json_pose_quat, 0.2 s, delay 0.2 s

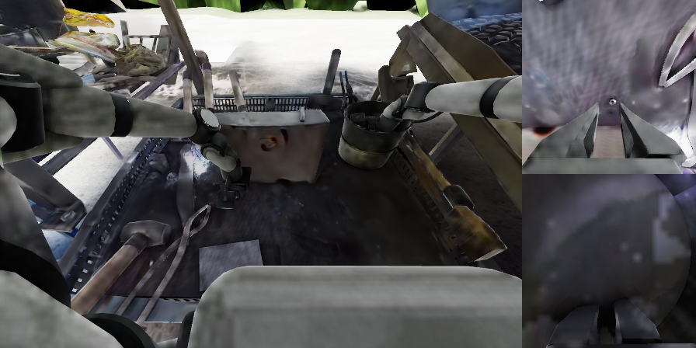R 620 -335 555, 26 3 -96, 94 -25 25, 8. L 419 144 507, -1 -3 -100, 7 100 -3, 32. Base. Camera 66 60 977, 68 1 -73, 1 -100 -1
{"right": {"position": [0.620, -0.335, 0.555], "rotation": [0.069, 0.781, 0.610, 0.115], "gripper": 0.008}, "left": {"position": [0.419, 0.144, 0.507], "rotation": [0.003, -0.033, -0.999, 0.014], "gripper": 0.032}, "base": [0.000, 0.000, 0.000]}

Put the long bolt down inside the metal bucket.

{"right": {"position": [0.620, -0.335, 0.551], "gripper": 0.024}, "left": {"gripper": 0.031}}
